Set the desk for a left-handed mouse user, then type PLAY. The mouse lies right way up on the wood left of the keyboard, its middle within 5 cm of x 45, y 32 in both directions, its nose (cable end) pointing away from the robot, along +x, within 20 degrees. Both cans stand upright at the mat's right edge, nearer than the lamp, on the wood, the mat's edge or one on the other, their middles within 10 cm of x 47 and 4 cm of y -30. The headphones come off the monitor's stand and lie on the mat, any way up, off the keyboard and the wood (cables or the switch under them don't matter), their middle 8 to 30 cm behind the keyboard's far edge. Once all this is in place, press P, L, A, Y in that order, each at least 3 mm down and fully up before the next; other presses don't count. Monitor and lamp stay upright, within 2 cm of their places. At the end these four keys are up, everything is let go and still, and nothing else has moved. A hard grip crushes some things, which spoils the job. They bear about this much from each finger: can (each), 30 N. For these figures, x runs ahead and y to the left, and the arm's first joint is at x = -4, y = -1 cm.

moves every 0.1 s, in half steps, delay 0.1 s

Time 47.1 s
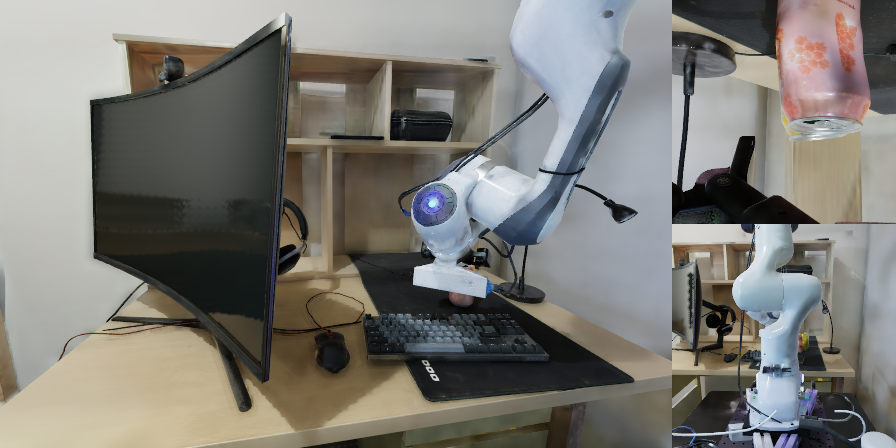C510 R581556418548552571416502555089e581431307

R510508522508504501500
R506510521507502499500
R502510519506500501500
R498510517
R498510517
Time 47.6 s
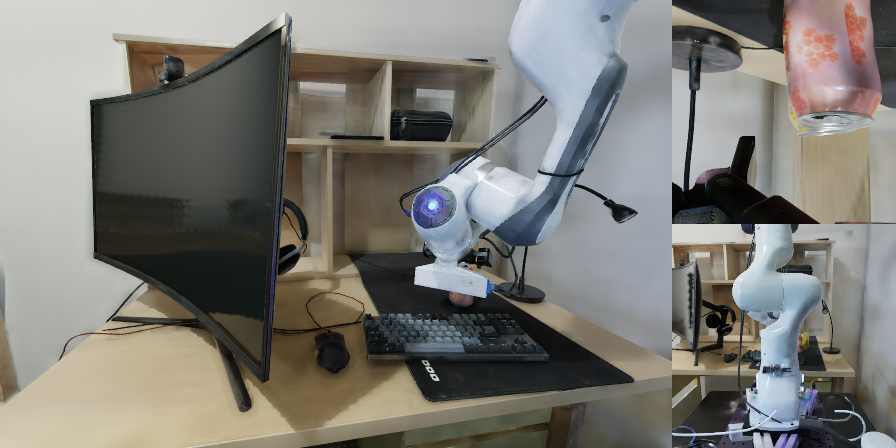C510 R583556419549550571417502556089e580431307

R498510517
R498510514
R498508510
R497504505
R497500503
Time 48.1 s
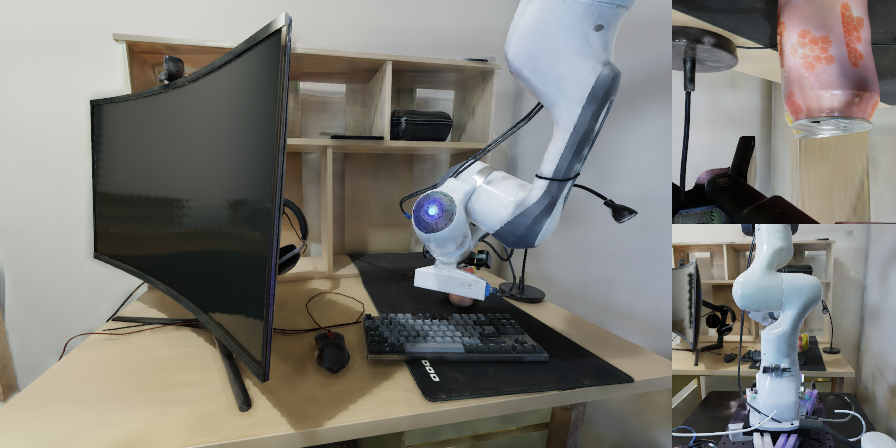C510 R583557421549549572417500556089e580432309

R497498500
R499496498
hold
hold
R500498497
R500498497
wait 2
R500498497
R515512519
R530526540
R539538556
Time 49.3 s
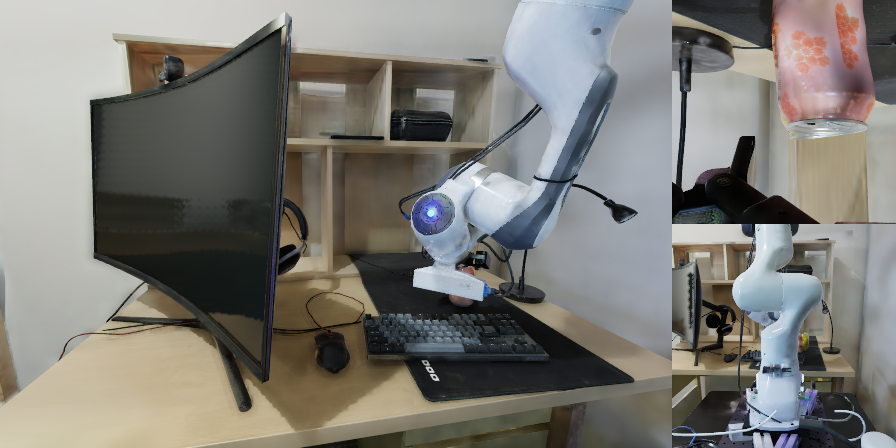C510 R583558422549549572417500556089e580433310

R545552569
R542562571
R529556561
R522552557
R514546550
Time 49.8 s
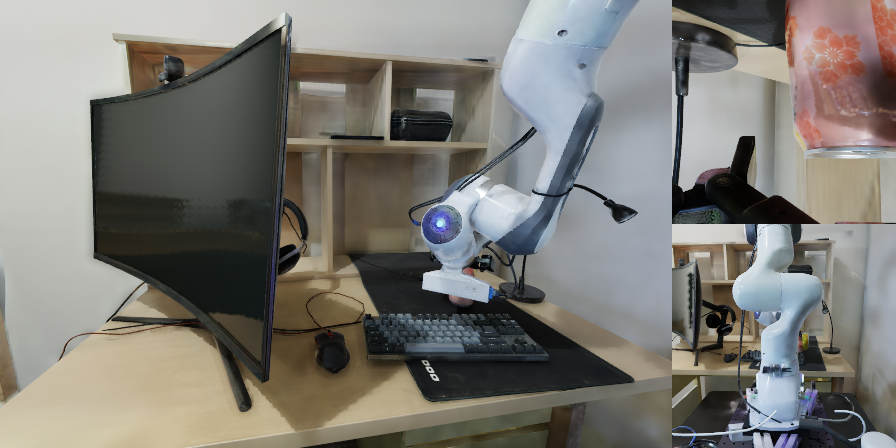C510 R592563432550548572418501557089e582439317

R510538541
R505528529
R501522520
R497516512498498504477
R495514509498498504477
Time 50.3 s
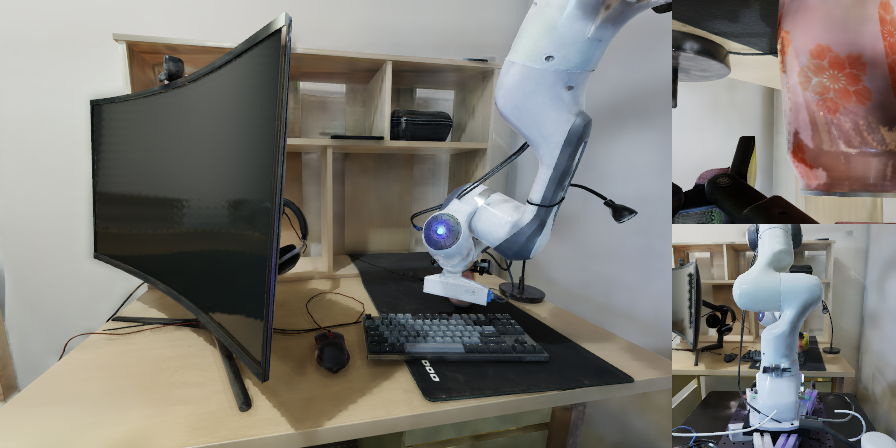C510 R594567436550548572418501557087e582443322

R496512508498498504480
R497514505497498503491
R498512507
R498512504
R496510501
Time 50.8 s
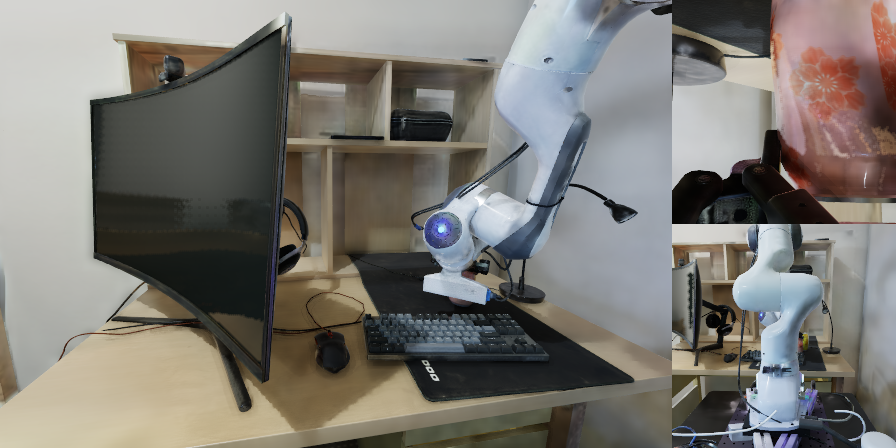C510 R594567438549549572418500557066e582444322

R497506500
R496504498
R497504497
R497504497
R497478497
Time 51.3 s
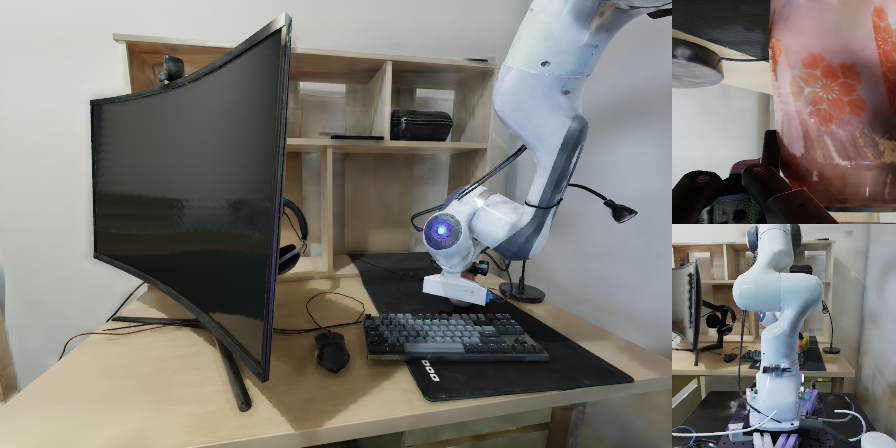C510 R594568438549549572417500556066e581444322

R497452497
R497452497e519470479
R502454496e519472479
R505460493
R510470490
R511474488
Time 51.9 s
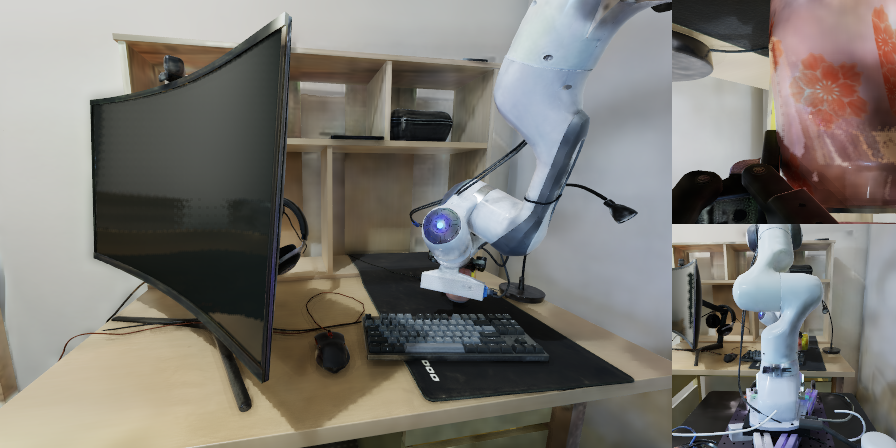C510 R592566439548549573417499555066e582443322

R511474488
R511476488
R510480490
R505486491
R503494495
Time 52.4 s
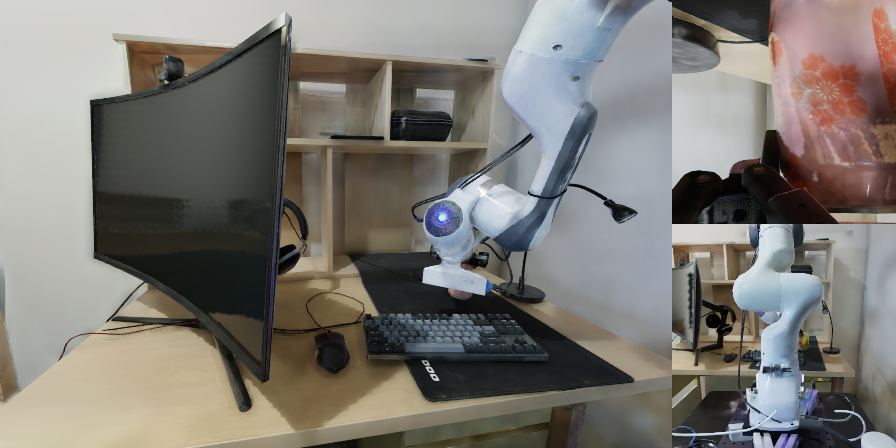C510 R593563438548550572417500556066e584441320

hold
hold
R500504503
R500504503
R498504504
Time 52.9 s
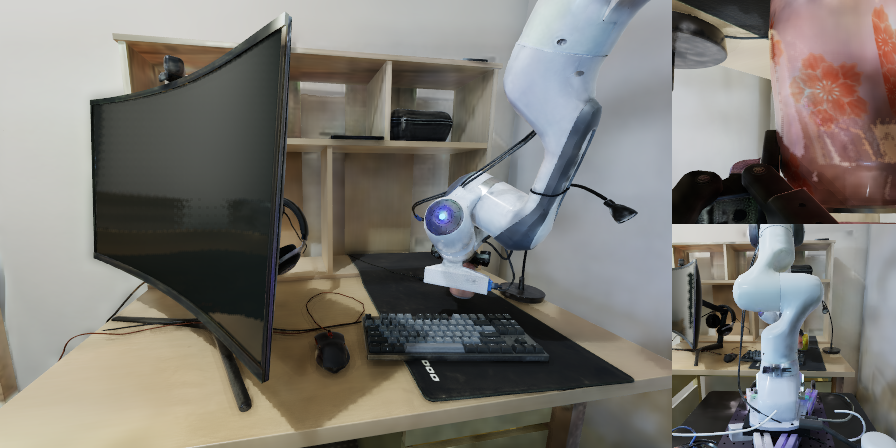C510 R594562437549549572417500556066e584440319

R498504504
R498504504
R498504504
R498504504
R498504504
R498504504
R498502504
R499500506
R499500506
R498500504
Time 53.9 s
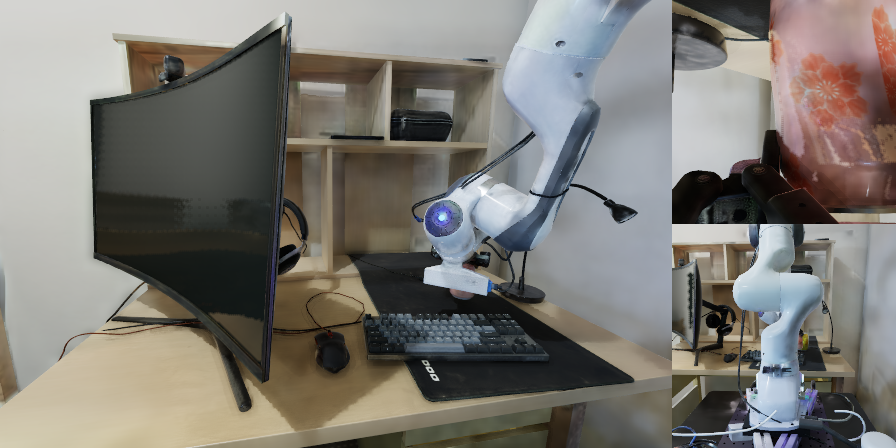C510 R594562437549549572417501556066e584441320

R500500503
hold
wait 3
R526500482501510502500
R551500464501520502500
R567500449500526500500
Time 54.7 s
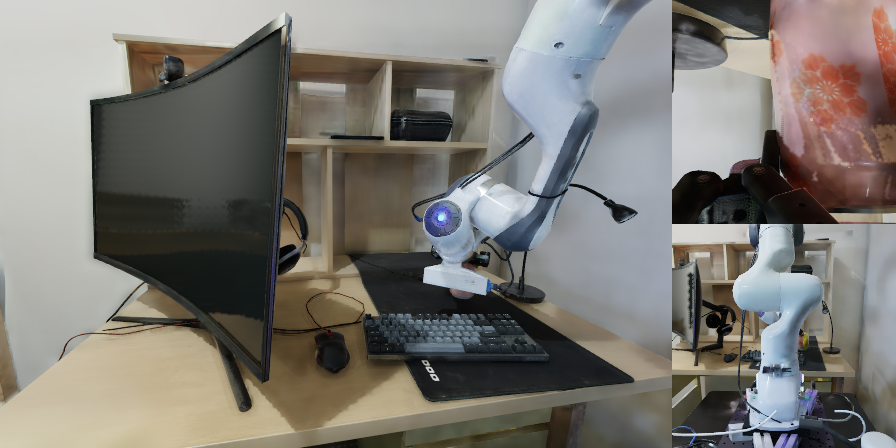C510 R595562437551549571419500558066e584441320

R578500437500528500500
R583496434500528500500
R581490432500528500500
R584486435498528501500
R588484437498530501500
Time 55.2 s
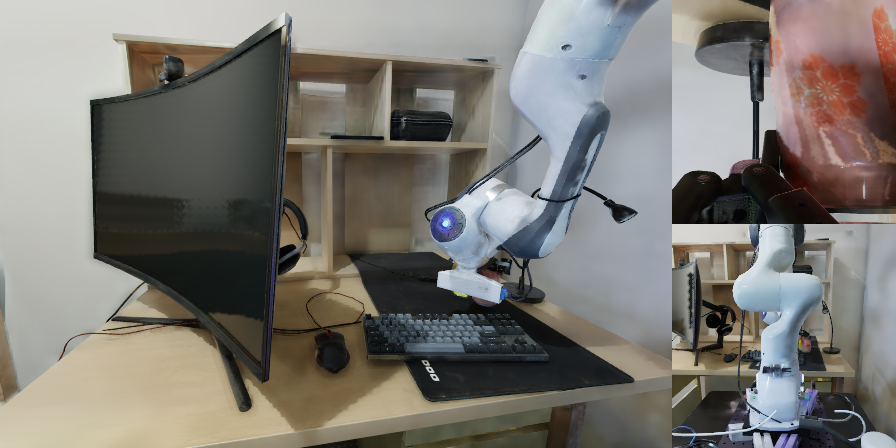C510 R609564429563548561430500572066e585440320

R586482441500528503500
R591484447500528503500
R594484451500528503500
R592486455498528501500
R592486462498528501500
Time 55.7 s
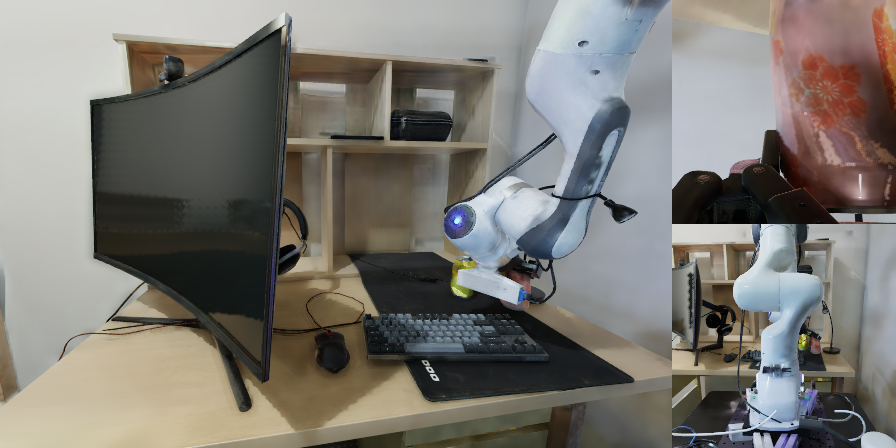C510 R626563422573548548445500584066e588439319

R591488470498526501500
R589488477497524503500
R587492487496522501500
R581498492496520501500
R569502496494516499500
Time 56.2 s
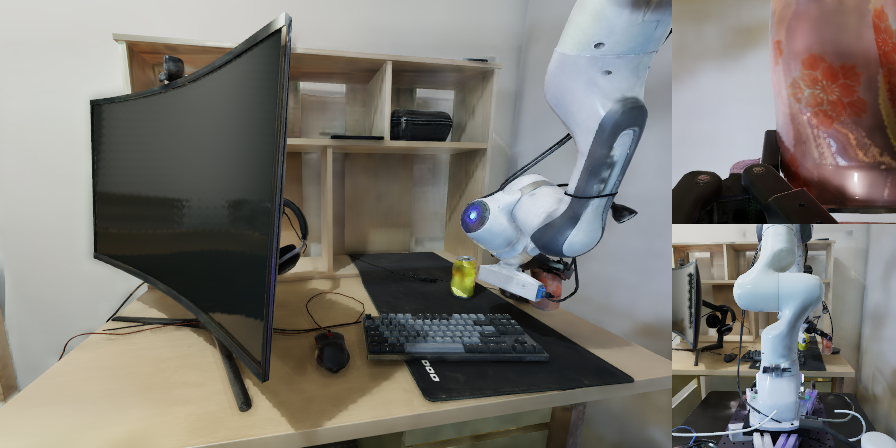C510 R644562418580548535461498592066e592439320

R557508498494514499500
R538510500494510499500
R524516501494506499500
R515522503494502499500
R510524502494500499500
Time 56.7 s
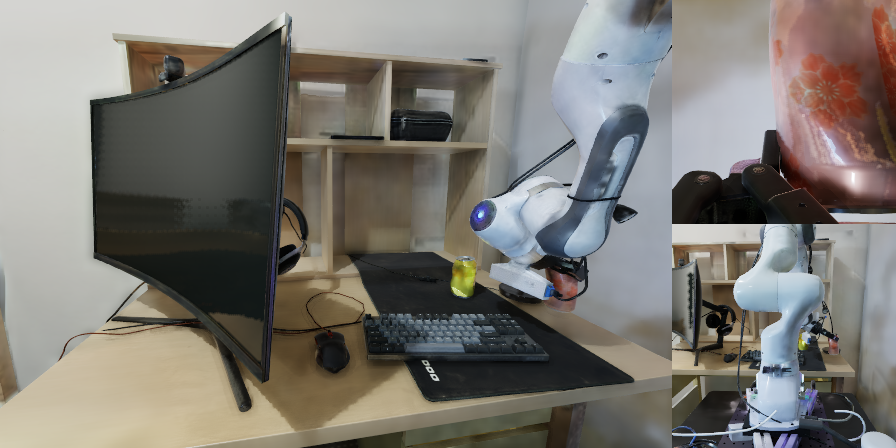C510 R652563417583548528469498595066e594441322

R510524502
R511522501
R511522501
R511522501497502503500
R510516502
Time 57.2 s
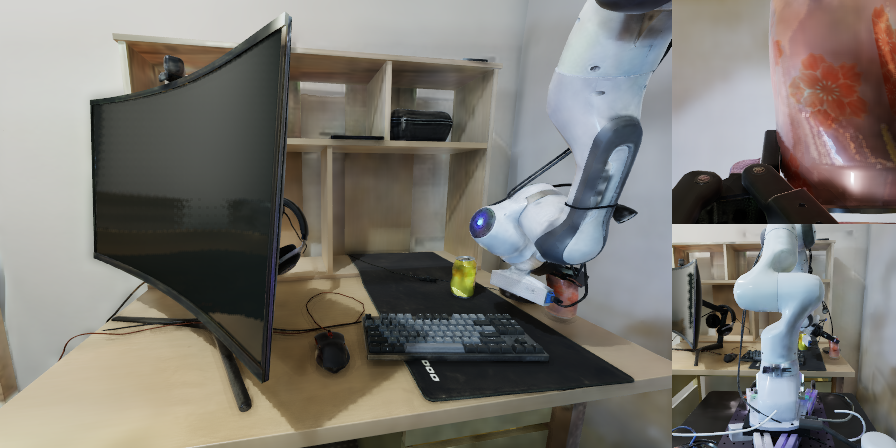C510 R653567417583548527469500595066e594444324

R507512502
R504508502
R503506500
R503504500
R503504500
R501504502
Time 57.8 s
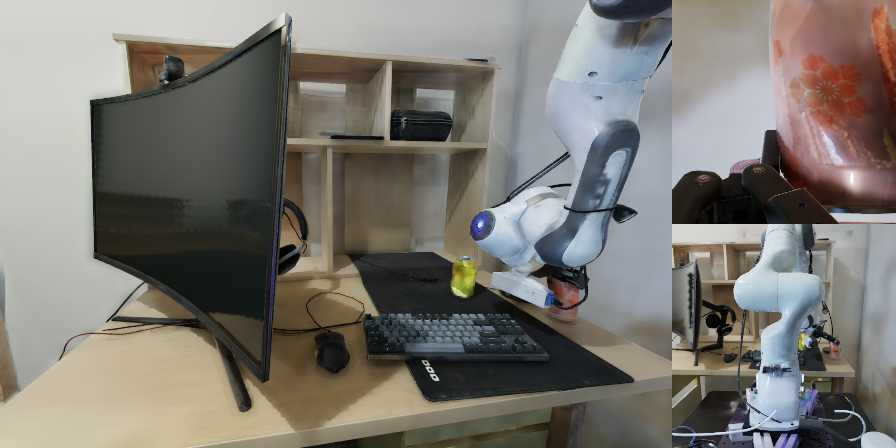C510 R654568417584548526470500595066e594445325

R498506501
R496504501
R496504501
hold
hold
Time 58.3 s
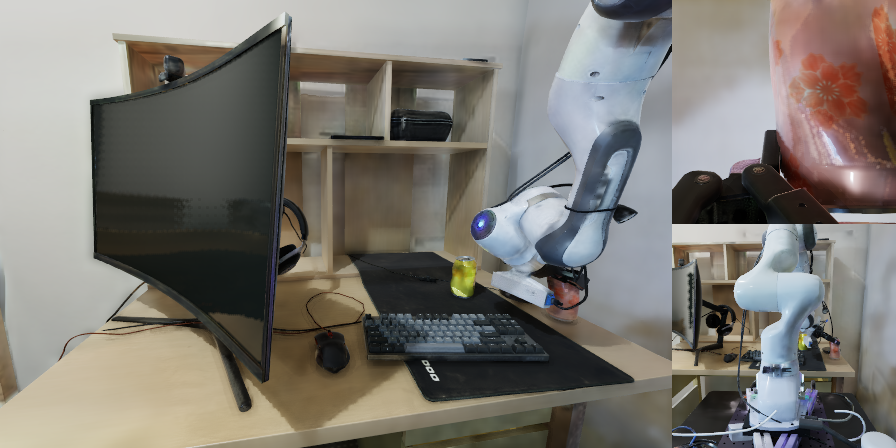C510 R654569417583549526470499596066e595445325

hold
hold
hold
R502500499500500500523
R500500500500500500523
